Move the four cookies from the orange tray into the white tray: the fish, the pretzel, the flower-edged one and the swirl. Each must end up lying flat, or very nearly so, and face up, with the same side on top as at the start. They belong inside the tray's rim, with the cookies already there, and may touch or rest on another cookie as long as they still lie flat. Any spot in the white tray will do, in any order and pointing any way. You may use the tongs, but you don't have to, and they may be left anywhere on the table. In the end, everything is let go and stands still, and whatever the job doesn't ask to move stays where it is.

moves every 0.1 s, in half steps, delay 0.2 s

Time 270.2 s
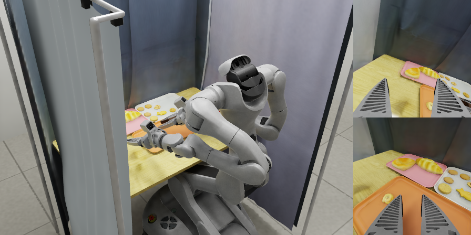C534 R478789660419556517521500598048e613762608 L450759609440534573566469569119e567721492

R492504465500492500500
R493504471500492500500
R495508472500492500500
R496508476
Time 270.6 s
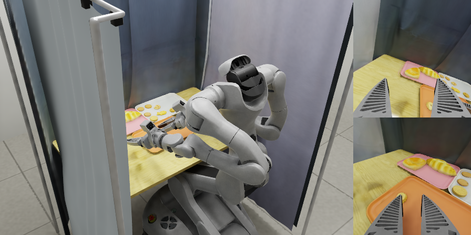C534 R476789651418556512515500599048e614762608 L450759609440534573566469569119e567721492

R497508479500496497500
R499508486
R499504492500498500500
R498504490
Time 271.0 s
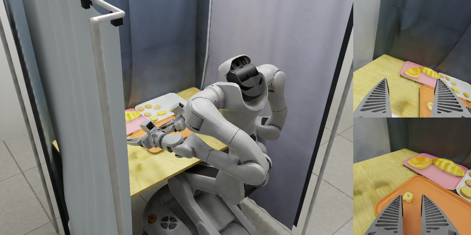C534 R475790647418557510512500599048e615762608 L450759609440534573566469569119e567721492

R500508487500496500500
R500510487
R502508488
R501506493
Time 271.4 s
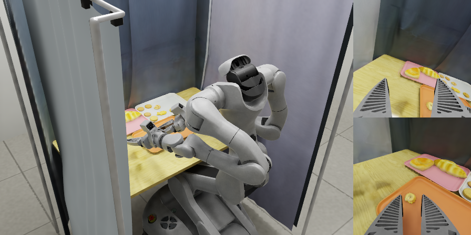C534 R474790645418556508510500599048e615762608 L450759609440534573566469569119e567721492

R501506498
R503506500
R503506500
R503504500
R503504500
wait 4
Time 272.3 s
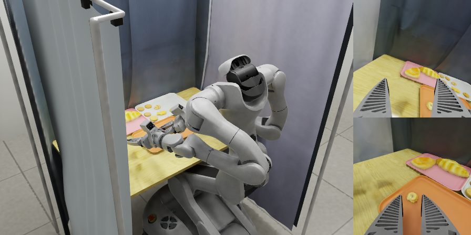C534 R475791644418557508510500600048e615762608 L450759609440534573566469569119e567721492

hold
R479512503
R461520504
R463508503
R472508505
R473514504
R475514502
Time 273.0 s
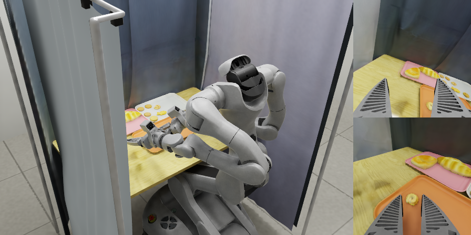C534 R469795645418557508510500600048e612762608 L450759609440534573566469569119e567721492

R483504502
R490504500
R493508499
R494510498
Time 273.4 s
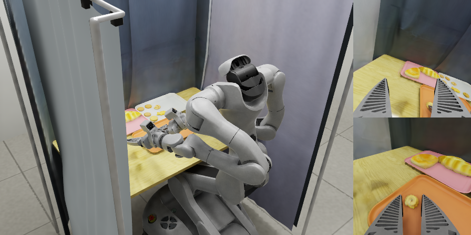C534 R467798646418557508510500600048e610763608 L450759609440534573566469569119e567721492

R497508497
R498508496
R498508496
R500510497
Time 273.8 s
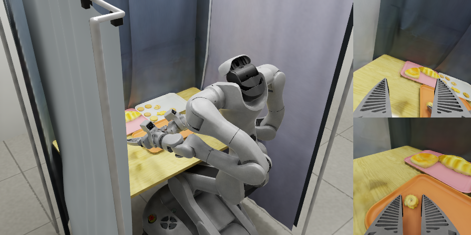C534 R466799646418557508510500600048e610763608 L450759609440534573566469569119e567721492

R500512497
R500508497
R501506498
R501504498
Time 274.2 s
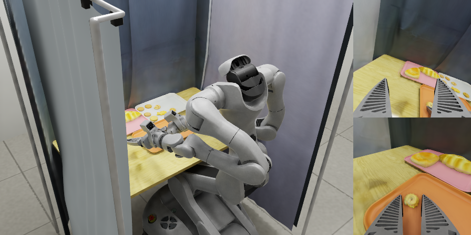C534 R465801646418556508510500600048e611763608 L450759609440534573566469569119e567721492

R501504498
R501504498500498497495
R501504498500498497495
R503504500500500497495
R503504503498500499495
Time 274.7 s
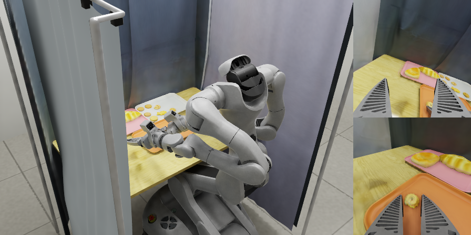C534 R465801645418556507509500600044e610763608 L450759609440534573566469569119e567721492

R503504503498500499495
R503504503500500500495
R503504500500500500495
R503504500500500497495
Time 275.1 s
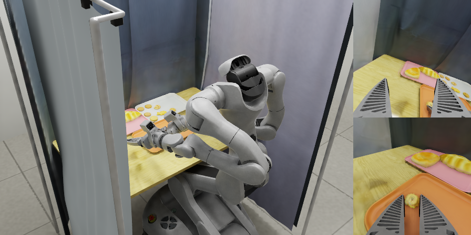C534 R465801645418556507509500600038e610763609 L450759609440534573566469569119e567721492

R502504501500500497495
R502504501498502499495
R503504500500502500495
R503504500500500500509
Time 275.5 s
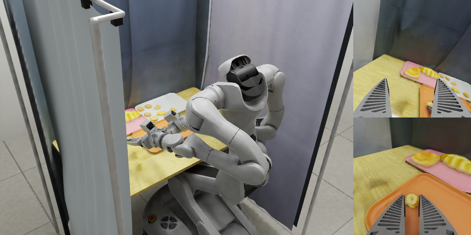C534 R465801645418557507509500600036e610763609 L450759609440534573566469569119e567721492

R503504500
R503504500
R503504500
R502504501
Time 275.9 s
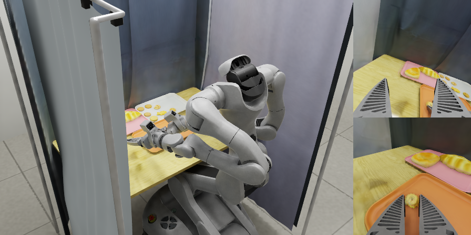C534 R465801645418556508509500600036e610763609 L450759609440534573566469569119e567721492

R502504501
R503504500
R503504500
R502504501
R502504501
R503504500
R503504500
R502504501
R504484508
R504462514500502497500
R507454539500508500500
R504454561500510503500
R508464566500510503500
R506470565499510504500
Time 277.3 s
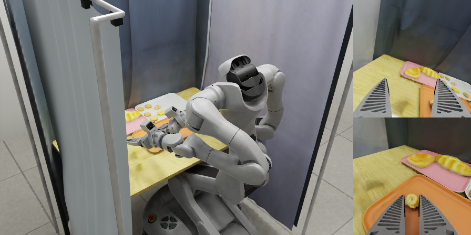C534 R468796653420558511514500599036e608763610 L450759609440534573566469569119e567721492

R508476566499512504500
R508480566500512503500
R504486542499506502500
R504486545499506502500
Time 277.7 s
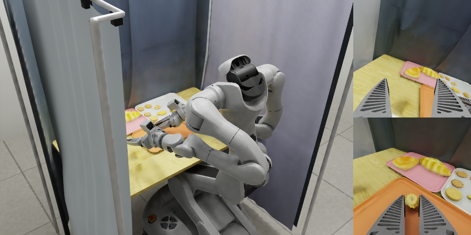C534 R471793667420558518522499597036e606763613 L450759609440534573566469569119e567721492

R507488560499510502500
R508486569500512503500
R503488544500506503500
R503486544500506503500
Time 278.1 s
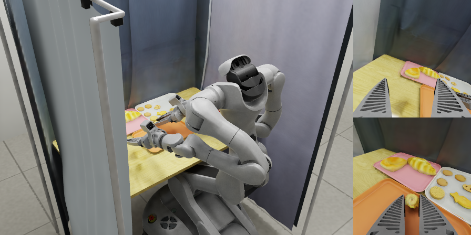C534 R474793679422558524529500596036e604763615 L450759609440534573566469569119e567721492

R506486559500510503500
R508486572500512503500
R503488547500508503500
R501488545500506503500
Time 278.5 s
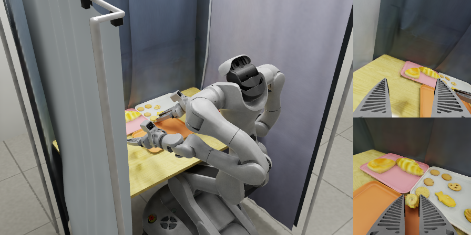C534 R477792691424558529535499594036e602763617 L450759609440534573566469569119e567721492

R506488562500510503500
R507486573500512503500
R500486547499506504500
R502486548499506504500
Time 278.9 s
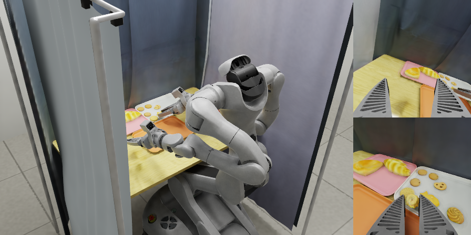C534 R480793702426558534542499591036e599763620 L450759609440534573566469569119e567721492

R504488561500510503500
R505488572500512503500
R500488550502508504500
R502490551502508504500
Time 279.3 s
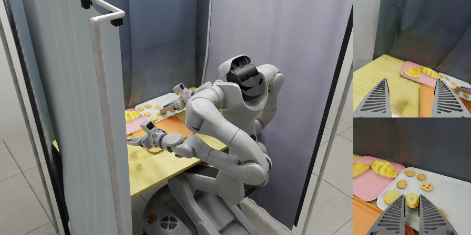C534 R482793713429559539548500588036e596762624 L450759609440534573566469569119e567721492

R507494563500510503500
R508494569500510503500
R498488543500506503500
R496494530500504503500
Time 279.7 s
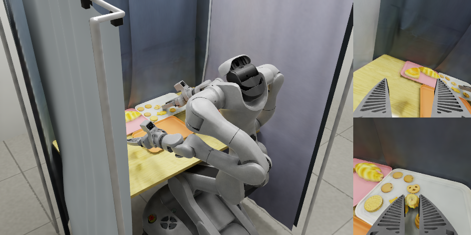C534 R485794725431558543553500585036e594761627 L450759609440534573566469569119e567721492

R499502533500506503500
R499504533503506503500
R497500526
R498496522
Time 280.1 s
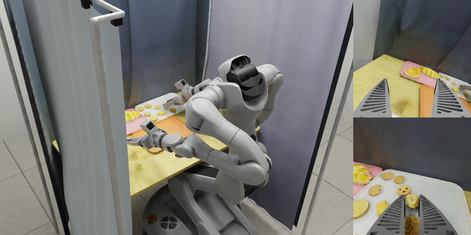C534 R486796731433558546556500583036e592761629 L450759609440534573566469569119e567721492

R497498516
R495500509500502503500
R496502505
R496500505
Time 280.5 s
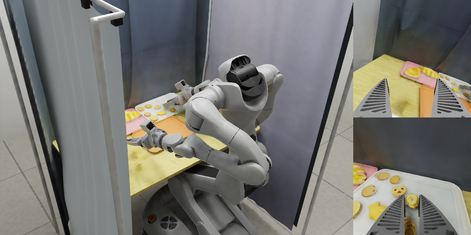C534 R486798733433558547557500582036e591761629 L450759609440534573566469569119e567721492

R496504505
R497504503
R497502503
R497498503
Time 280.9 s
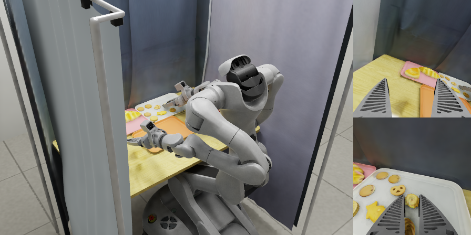C534 R486800734433558547558500582036e591761629 L450759609440534573566469569119e567721492

R497494503
R497494503
R497494503
R497494500
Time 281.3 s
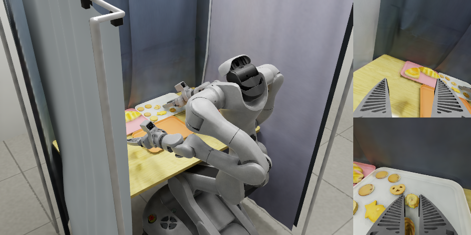C534 R486800734433557547558500582036e591761629 L450759609440534573566469569119e567721492

R497496500
R497496500
hold
hold
R498498499500500500514
R498498499500500500514
R500498500500500500509
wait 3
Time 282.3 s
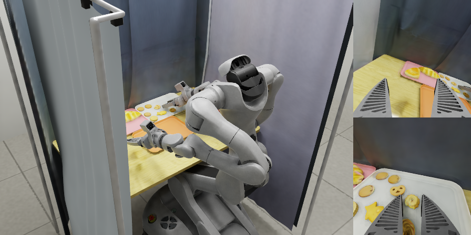C534 R486800734433557547558500582049e591761629 L450759609440534573566469569119e567721492

hold
R503476497503500503500
R505452494503500505500
R524446474505500509500
R537446452508500512500
R533472454506498508540
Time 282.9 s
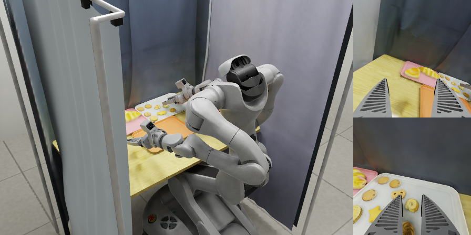C534 R487791733431553549558500581049e594761626 L450759609440534573566469569119e567721492

R520494470502500504540
R514502480500500503524
R510500485500500503506
R509500486
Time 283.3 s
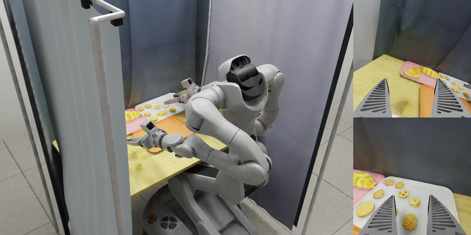C534 R492786727429548551558500582088e600763619 L450759609440534573566469569119e567721492

R507500488
R507500488
R507500488502500501500
R506502489
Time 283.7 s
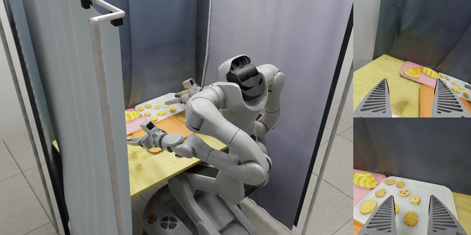C534 R494786725428547551558500582089e602763617 L450759609440534573566469569119e567721492

R505504494
R503502497
hold
hold
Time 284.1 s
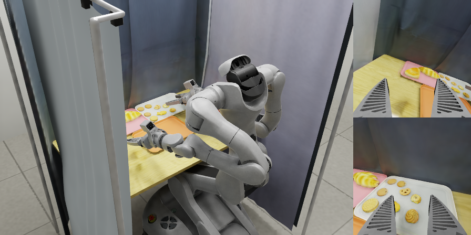C534 R494786724428547551558499582089e603763615 L450759609440534573566469569119e567721492

hold
hold
hold
hold
hold
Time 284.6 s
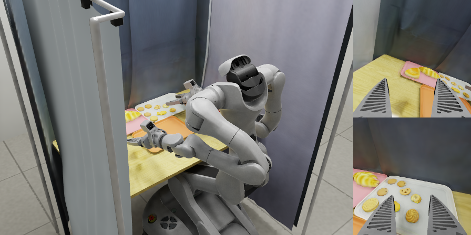C534 R494786723428547551558500582089e603763615 L450759609440534573566469569119e567721492

hold
hold
hold
hold
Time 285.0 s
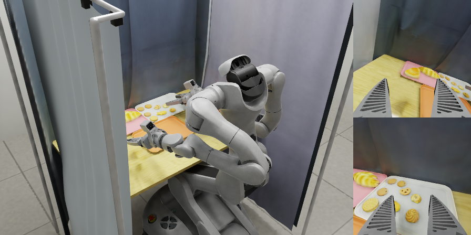C534 R494786723428547551558500582089e603763615 L450759609440534573566469569119e567721492

hold
hold
hold
hold
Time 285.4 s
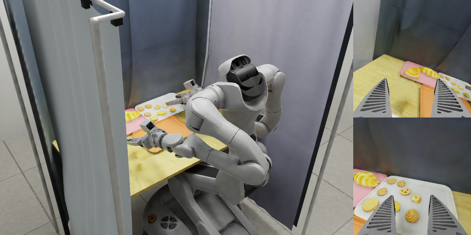C534 R494786723428547551558500582089e603763615 L450759609440534573566469569119e567721492

hold
hold
hold
hold
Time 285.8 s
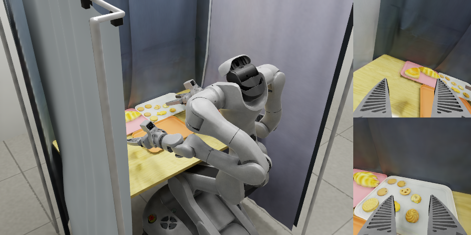C534 R494786723428547551558500582089e603763615 L450759609440534573566469569119e567721492

done
